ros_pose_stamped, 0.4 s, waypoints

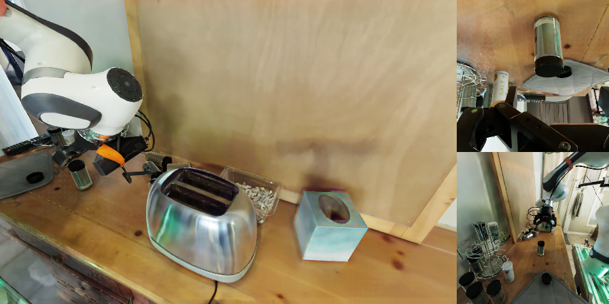R 359 21 144, -1 71 -70, -100 -2 0, 87. Camera 84 -565 526, 75 35 -57, 45 -89 5
pose: {position: {x: 0.3593, y: 0.0209, z: 0.1445}, orientation: {x: -0.657, y: 0.647, z: 0.277, w: 0.270}}
gripper: {position: 0.0870}

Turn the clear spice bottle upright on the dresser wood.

finished: true
